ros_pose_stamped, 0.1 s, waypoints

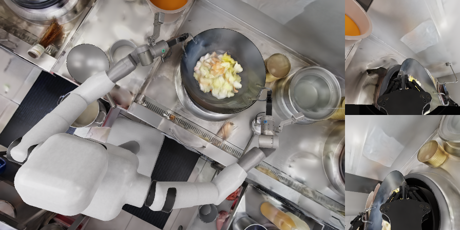R 563 -616 335, 95 6 -30, -21 -59 -78, 9. L 686 -127 346, 79 -53 -31, -11 -62 78, 9. Camera 207 -145 1181, 10 -6 -99, 33 -94 9
right_pose: {position: {x: 0.5632, y: -0.6162, z: 0.3351}, orientation: {x: -0.728, y: 0.346, z: -0.517, w: 0.288}}
right_gripper: {position: 0.0094}
left_pose: {position: {x: 0.6861, y: -0.1268, z: 0.3458}, orientation: {x: 0.798, y: 0.145, z: 0.417, w: 0.410}}
left_gripper: {position: 0.0088}

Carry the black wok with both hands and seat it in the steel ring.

right_pose: {position: {x: 0.5674, y: -0.5863, z: 0.3592}, orientation: {x: -0.714, y: 0.335, z: -0.534, w: 0.304}}
right_gripper: {position: 0.0000}
left_pose: {position: {x: 0.6780, y: -0.1166, z: 0.3681}, orientation: {x: 0.786, y: 0.133, z: 0.421, w: 0.432}}
left_gripper: {position: 0.0000}
